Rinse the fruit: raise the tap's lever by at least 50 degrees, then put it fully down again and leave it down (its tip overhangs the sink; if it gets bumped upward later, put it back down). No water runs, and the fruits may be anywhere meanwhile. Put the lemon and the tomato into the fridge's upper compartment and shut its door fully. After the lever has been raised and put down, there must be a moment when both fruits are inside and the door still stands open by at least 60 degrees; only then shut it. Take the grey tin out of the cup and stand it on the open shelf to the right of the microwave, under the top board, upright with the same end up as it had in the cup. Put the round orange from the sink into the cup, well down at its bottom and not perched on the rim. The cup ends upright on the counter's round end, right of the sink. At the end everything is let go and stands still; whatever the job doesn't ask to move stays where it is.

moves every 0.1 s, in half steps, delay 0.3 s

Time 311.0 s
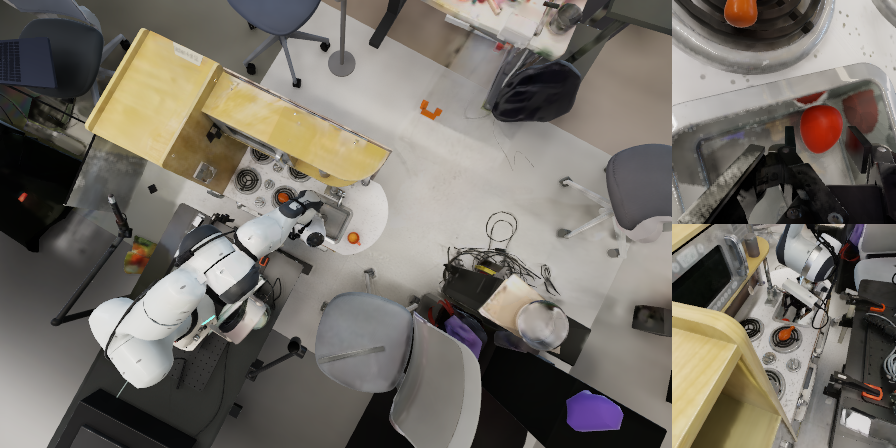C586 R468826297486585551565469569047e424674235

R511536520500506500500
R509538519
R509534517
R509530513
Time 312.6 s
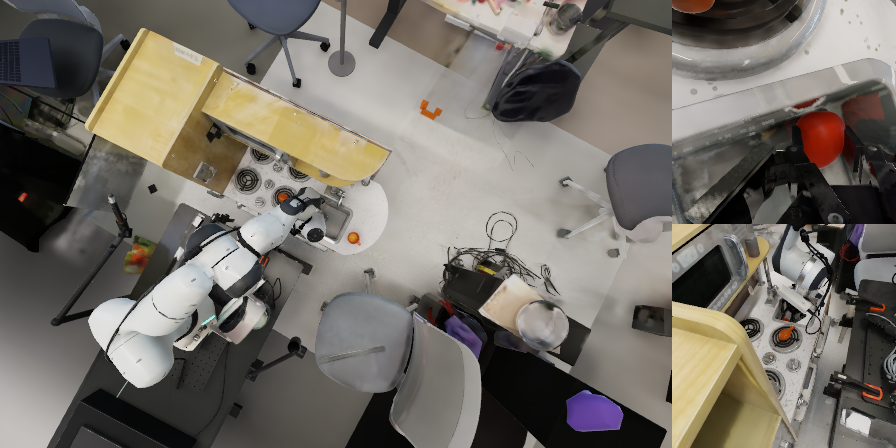C586 R470832301488585552568468566037e423682237

R497502495
R497502495
R497502495
R497502495
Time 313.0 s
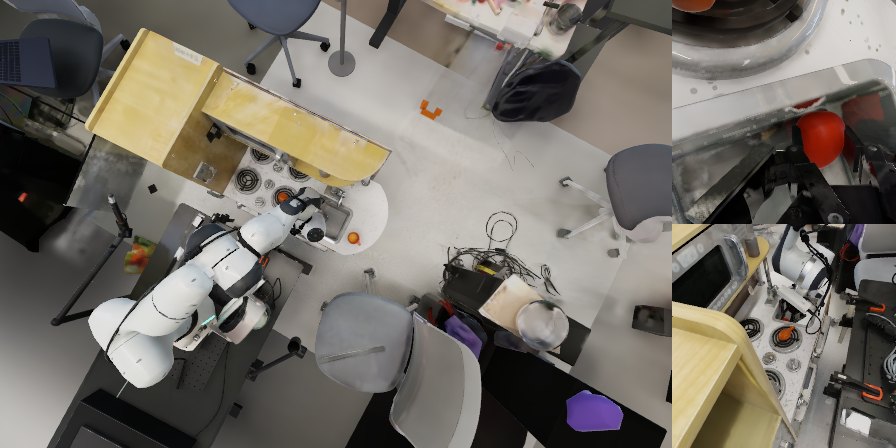C586 R470832301488585552567468567037e423682237

R497502495
R497502495
R497502495
R497502495
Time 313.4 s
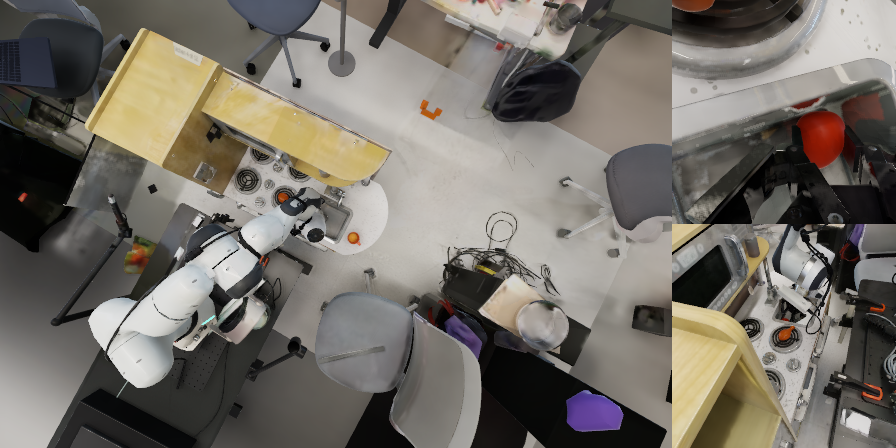C586 R470832301488584552567468567037e424681236

R497502495
R497502495
R497502495
R501478482
R503454468
R508414444
R513376429
R501336434501494502490
R490356455501494502490
R467346463502490507490
R433346478502482509490
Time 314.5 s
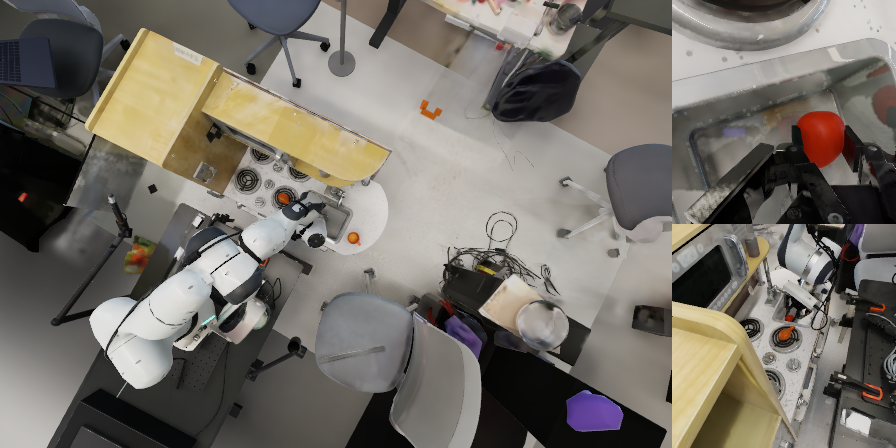C586 R473825292489586551567469567037e425673233

R409340490502476513490
R425370494501482511490
R412372501503480511490
R396372507504478514490
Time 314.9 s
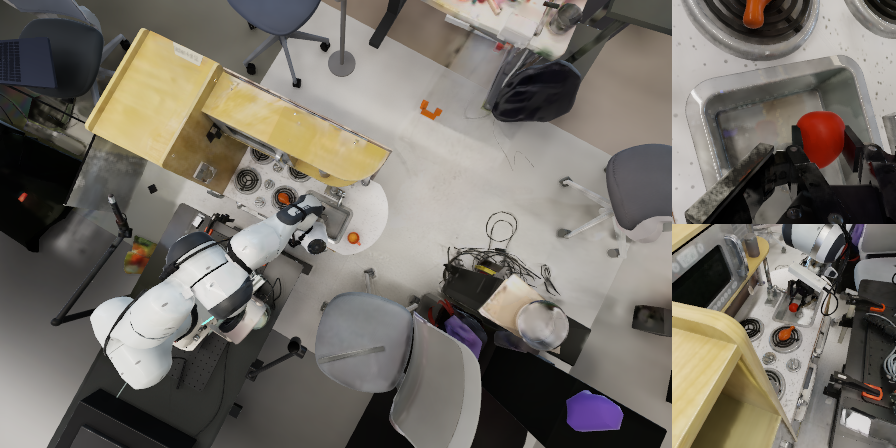C586 R468808288484585550562469572037e423657229

R376370511506476514490
R404394507505484512490
R398392507507484512490
R400402508509484511490
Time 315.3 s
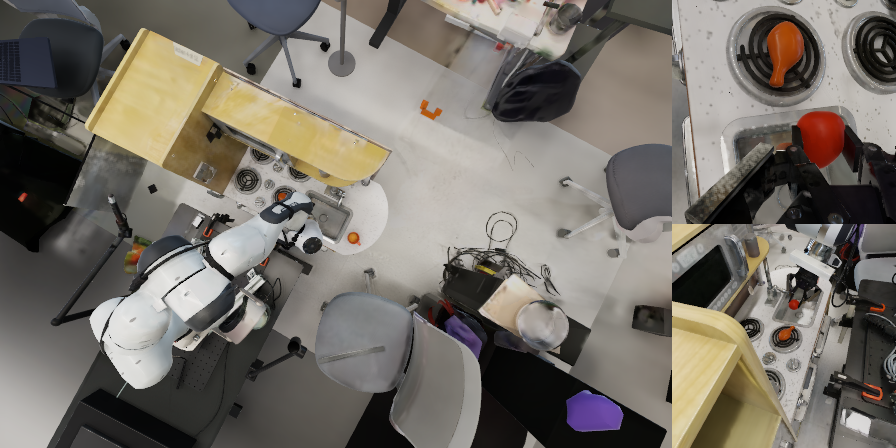C586 R456794290474583549553470579037e417644227

R397408509511484512490
R397412511514484510490
R421426508512488508490
R421430508515490506490
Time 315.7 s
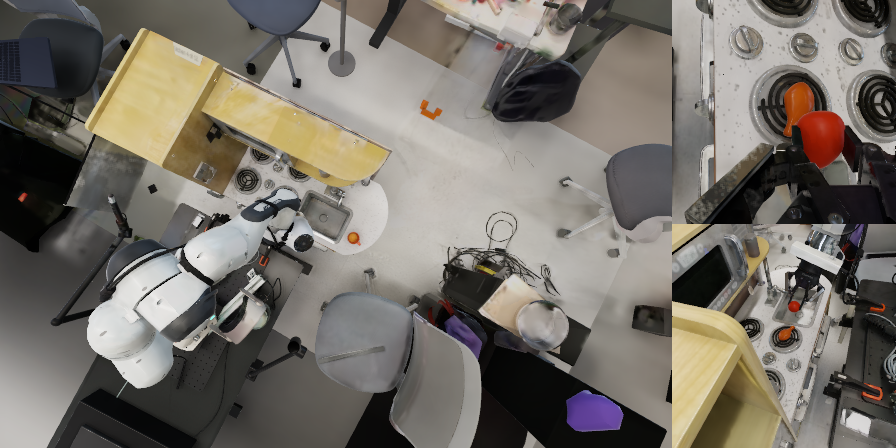C586 R442784291466580549547470583037e411635225

R417432511517490507490
R408430515519492508490
R426436516517496507490
R425432513517496507490
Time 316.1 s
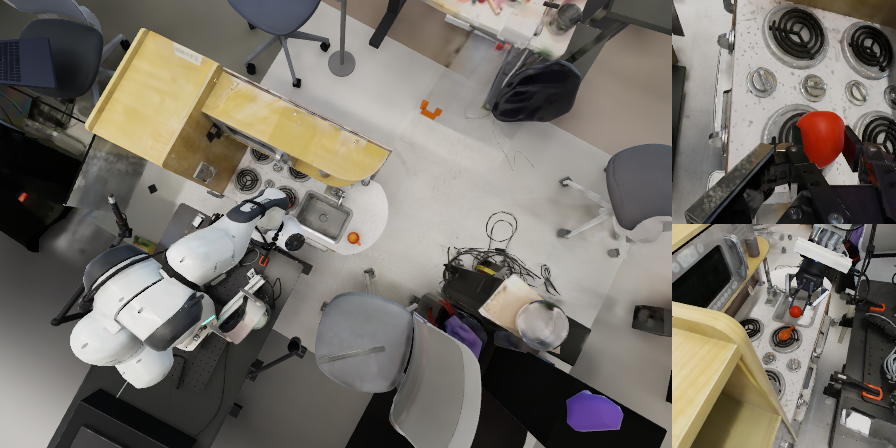C586 R430779291459577549541468585037e406629222

R421430512519496508490
R411426511521496508490
R428434510517498505490
R429432506517498505490
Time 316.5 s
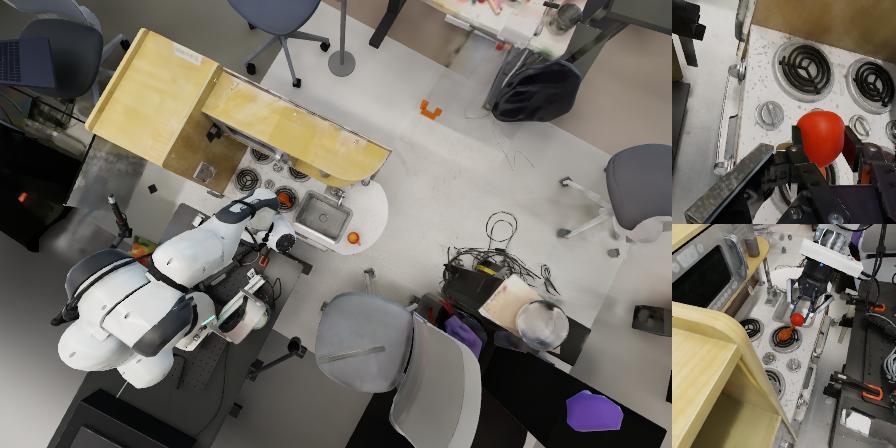C586 R418775292454573550538465586037e403626221

R426428505517498507490
R415424504517498507490
R432432505515500506490
R429430500515500506490
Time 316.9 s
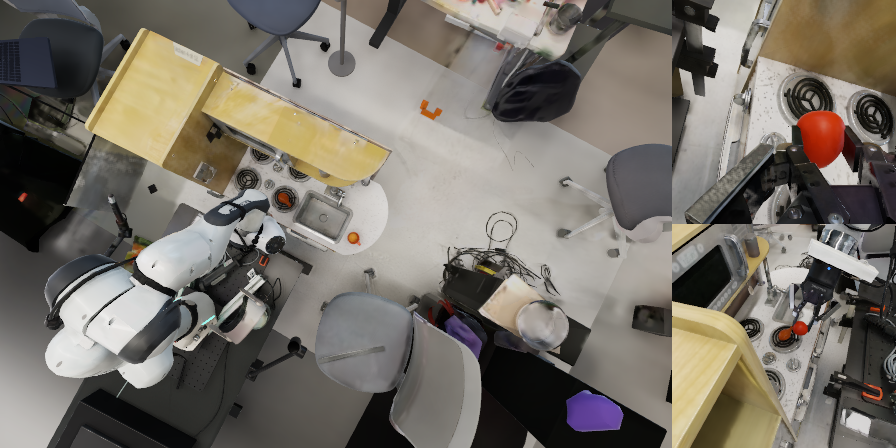C586 R407771292450569551534462586037e399622219

R425428499515500506490
R416424496515498506490
R432432499513500504490
R430430496511500505490
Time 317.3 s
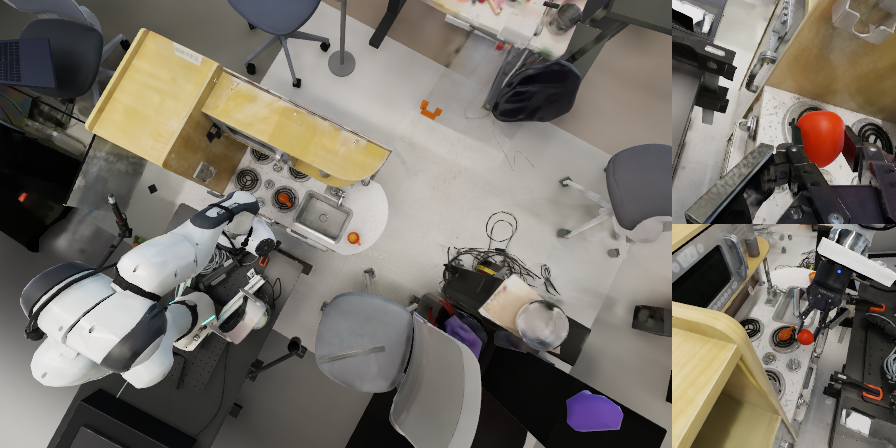C586 R396766290446566552533460585037e394618216

R426428495511500505490
R417424492511500505490
R432432497511502505490
R429432500513502506490
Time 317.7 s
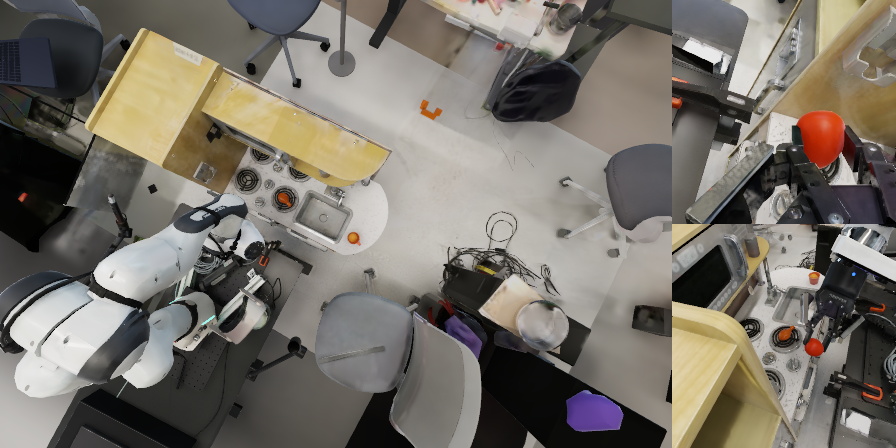C586 R385761288442563551530458586037e388614213

R424432505514504508490
R413432506514504510490
R429440508512504508490
R426444518514504508490
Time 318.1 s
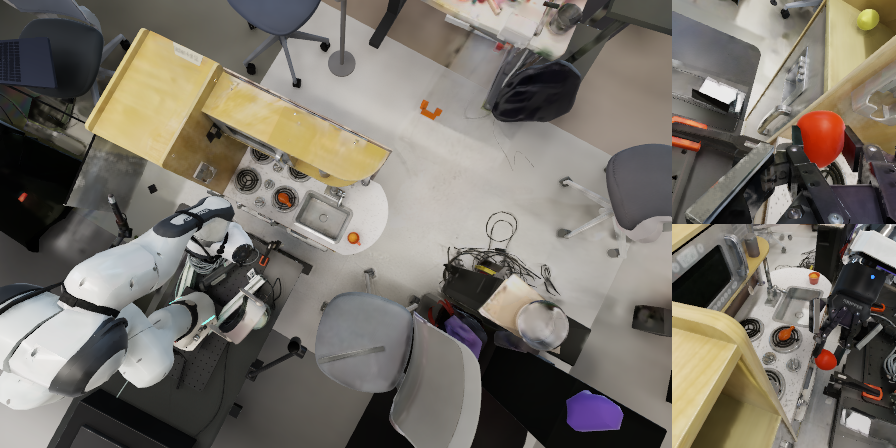C586 R374756286439561551529457586037e381610210

R423446529517506511490
R412450537519506514490
R428456531517506511490
R430462540519506512490
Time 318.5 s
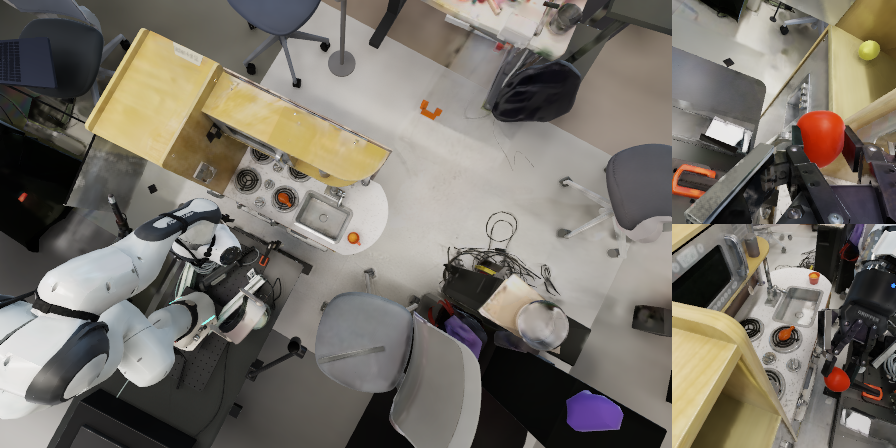C586 R363752286436556552530456585037e376609208

R430466552521508514490
R423470563522510519490
R435476556518508516490
R439484565518510518490
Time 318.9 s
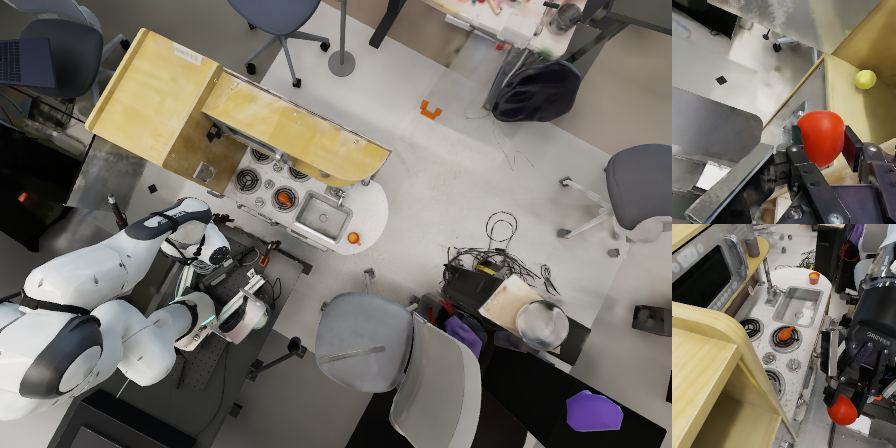C586 R351749289433550555533453582037e374609209

R441490579520512518490
R435492591523512521490
R447496580520510518490
R452502586517514520490
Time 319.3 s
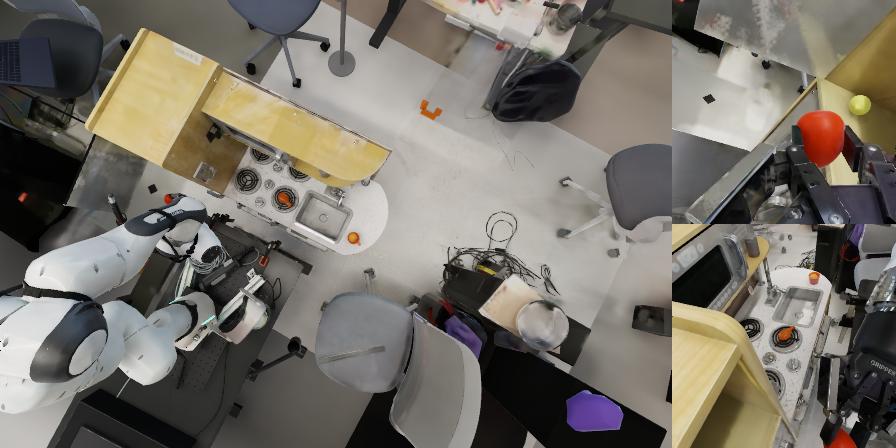C586 R341749293431542559537450578037e375611214

R455504595515518519490
R450506604515520521490
R459504590514516517490
R466510594509522517490
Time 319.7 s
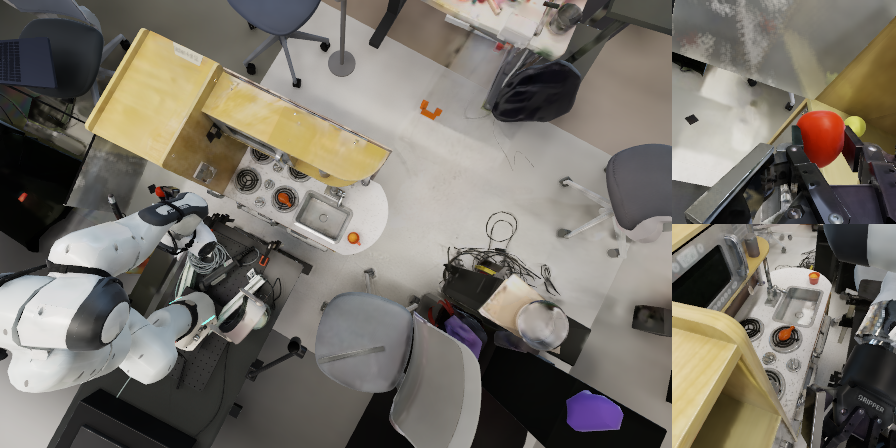C586 R333750300430534563542449575037e379615221

R476514603506528516490
R477518614503534518490
R483512593502526513490
R493518594499532512490
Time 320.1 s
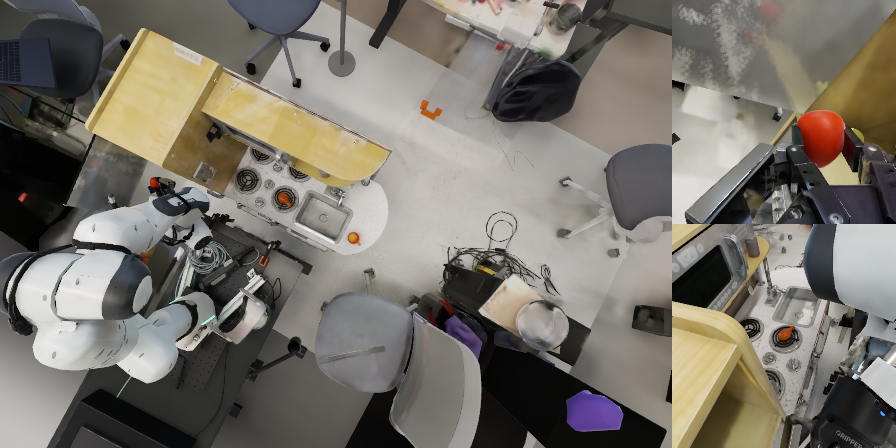C586 R326753312433526569552450569037e384623231

R505522602494540513490
R511518589493538510490
R518522589491540510490
R528526590488546511490
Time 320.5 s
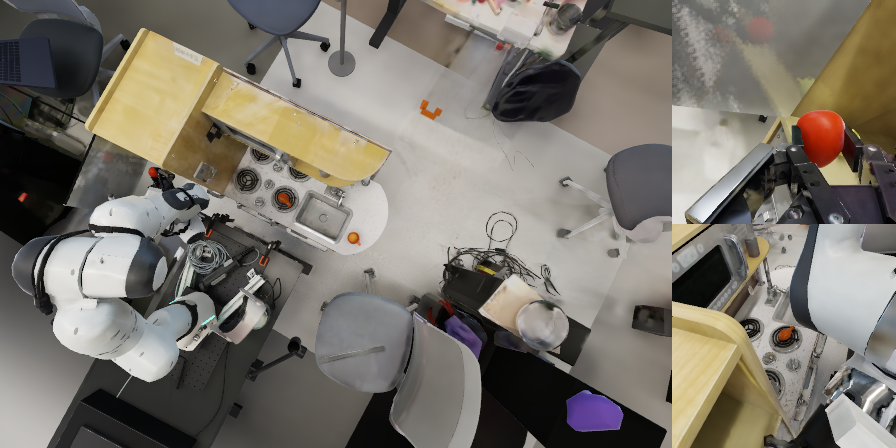C586 R323756323441523577564456562037e386630238

R538528590488550511490
R540528583488548511490
R535522567491538508490
R531520557494530505490
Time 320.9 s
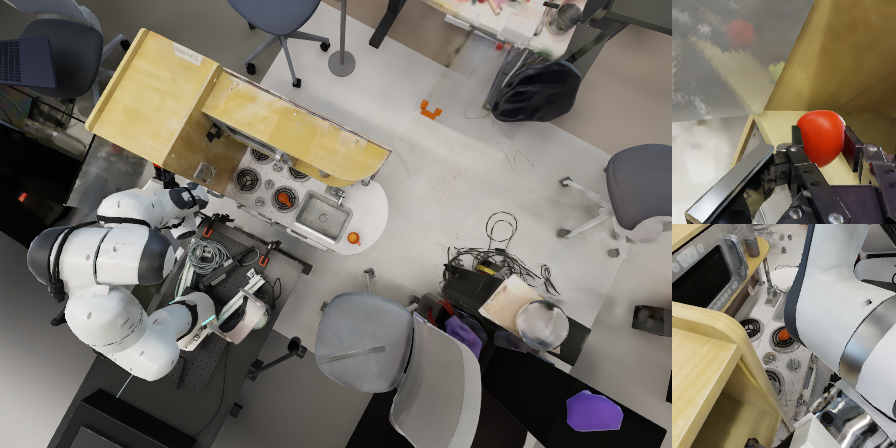C586 R325760333455525586578463551037e386635243

R528516552497524503490
R526514547499520502490e514530517
R523512542499518502490e517530513
R520510539500516500490
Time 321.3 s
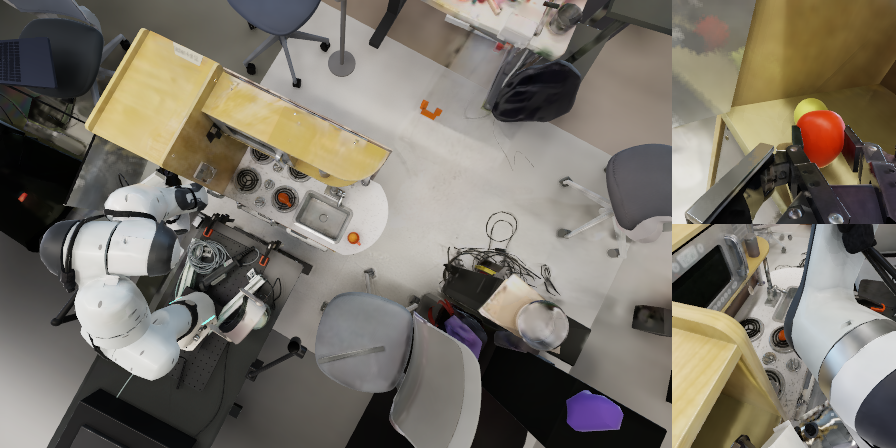C586 R329764339467527590586469541037e387639246

R525510536500514500490
R525510536500512500490
R525510535500512500490e523526507
R524508532500510500490e526526504
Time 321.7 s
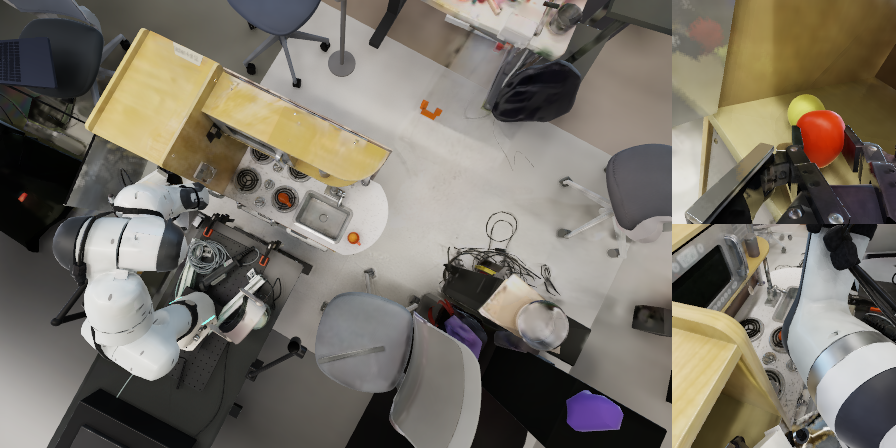C586 R329766342470527592588470538037e389643248

R523504528501510498490
R522500523501510498490
R519500520501508498490
R518500516499508498490
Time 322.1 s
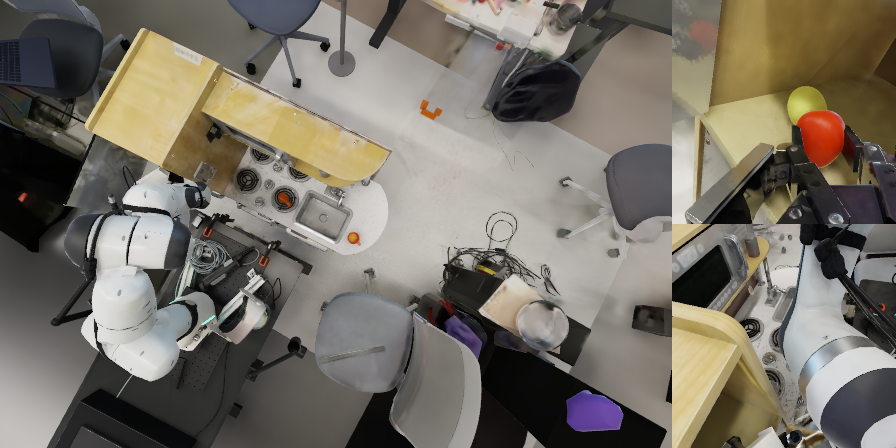C586 R330767345471526592588470536037e390645249

R518500516498508499490
R517500513498508499490
R512500510
R507500504
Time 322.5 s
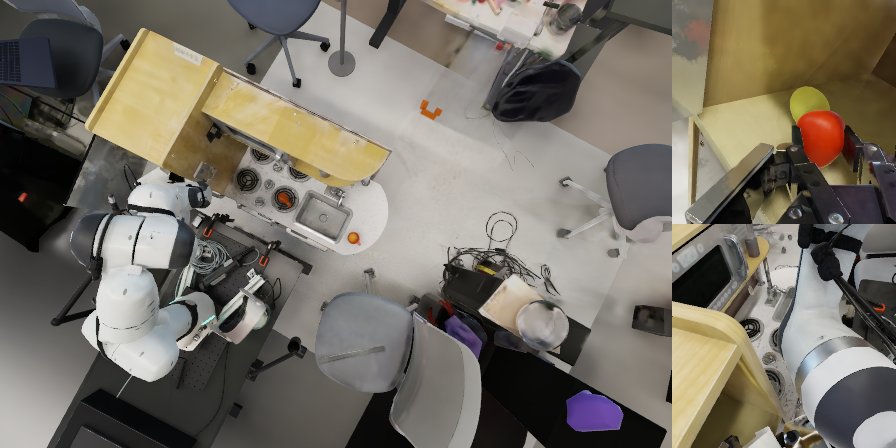C586 R331767346472526592589470535037e392647249

hold
hold
hold
R501500498500500500522
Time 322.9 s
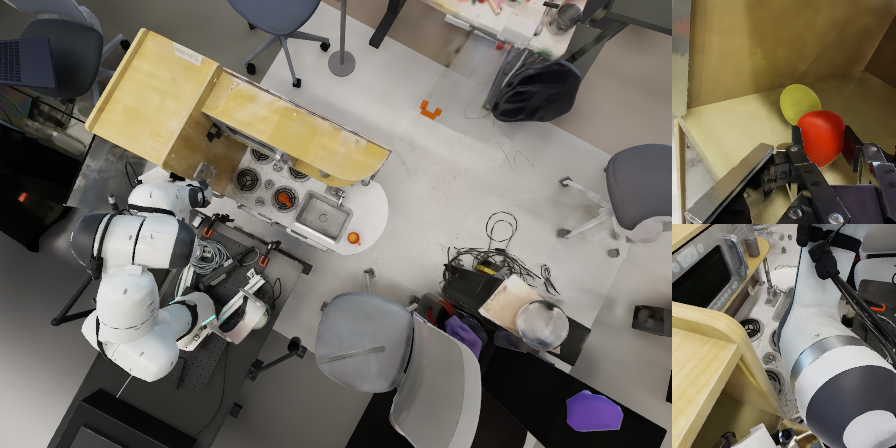C586 R332767347475527593589470533037e392647249

R501500498500500500522
R501500498500500500522
R500498500500500500515
R500498500500498500506
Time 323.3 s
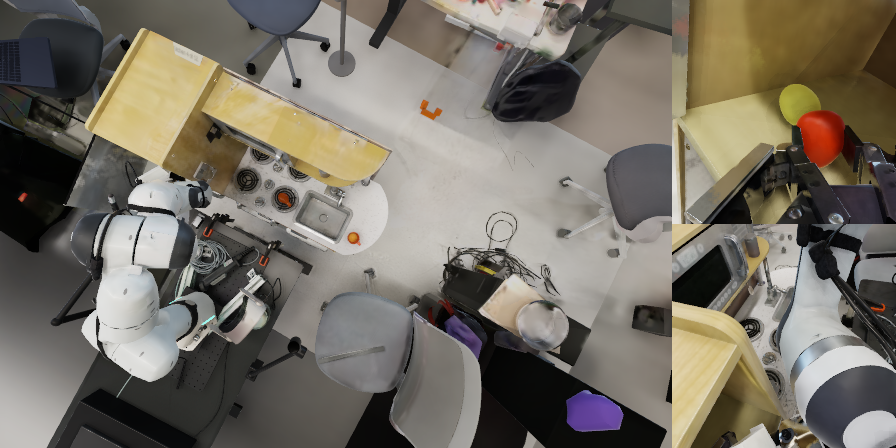C586 R332767347475527593590470533044e392647249

hold
R498496499
R498496501
R498496501
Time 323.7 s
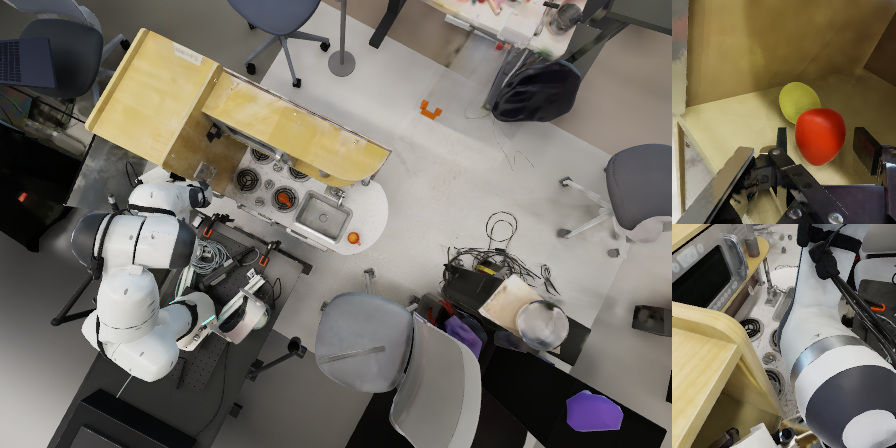C586 R332768347475527593590470533059e392647249

R498496501
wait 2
R497476491501492498500
R495456482499486498500
R485456466499478496500
R479462452499472496500
R467482430500464494500
R458500415498458491500
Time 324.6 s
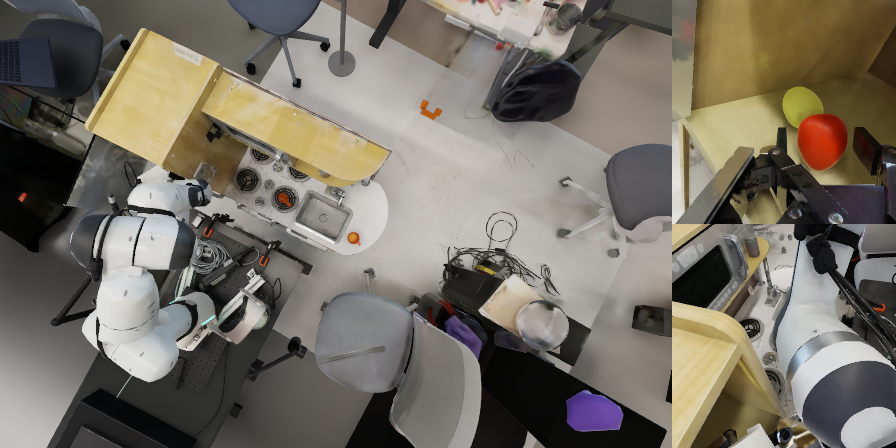C586 R331765347470528591587469538059e392645247

R467504430499468496500
R473498423500466494500
R476492414502460492500
R485488431502470494500
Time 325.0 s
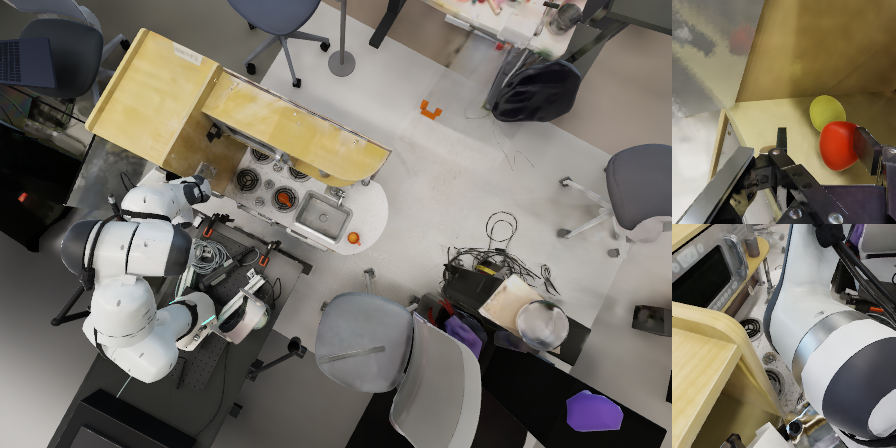C586 R325764338455530584576464554059e393641245

R495474426502470494490
R500464416502466492490
R499464425502468494493
R509444413502464492489
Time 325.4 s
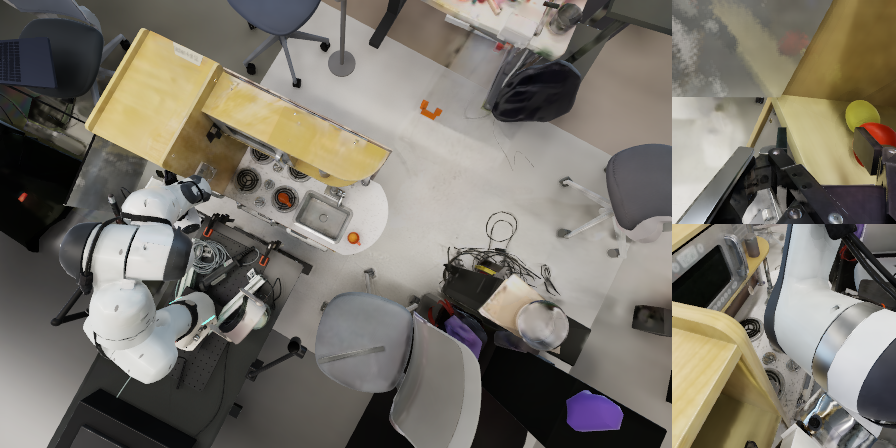C586 R322765328443531576564459565056e394638242

R513428400505460491489
R526406385506454487477
R537390375506454487486
R543372377508454486477
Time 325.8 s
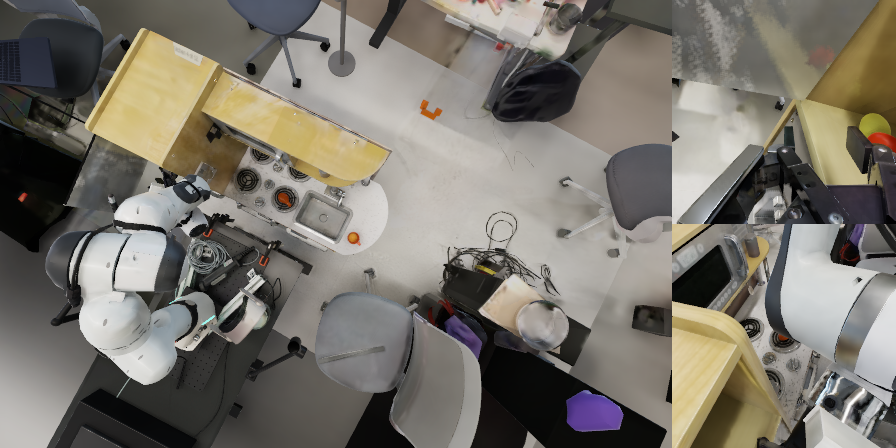C586 R323760318431532565549454574041e392631235

R526400404505468491484
R525398403503466488488
R518388410504462487481
R523372415507456483486
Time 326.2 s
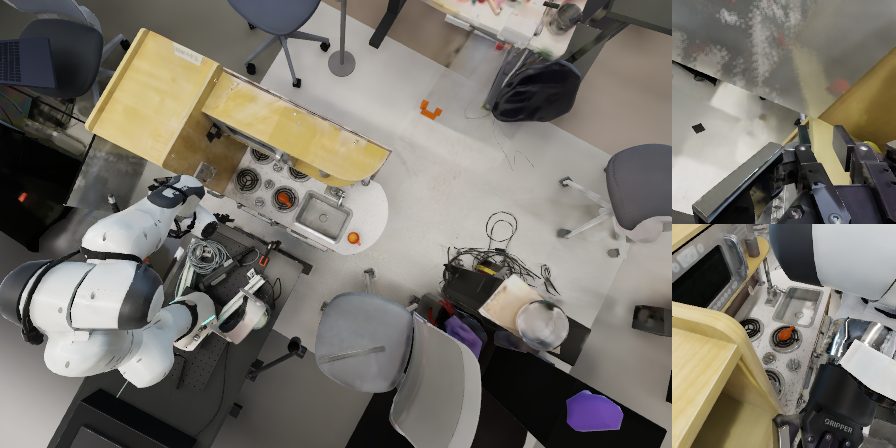C586 R330746305421534551527446580020e386618222

R524366438507458475488
R521366456507460469500
R510374486505464462500
R505378512504468457500
